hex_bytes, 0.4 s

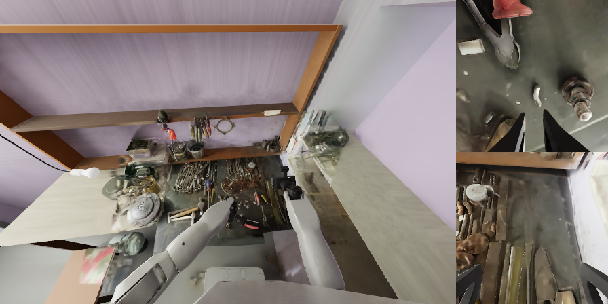R 344 725 446, 8 61 79, 99 -14 1, 89. L 13 882 258, 0 100 0, -53 1 -85, 17. Base. Camera 924, 0 73 69, 100 0 0

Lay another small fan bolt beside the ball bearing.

8008008008008008000247467347428107CFB66CD3800800800
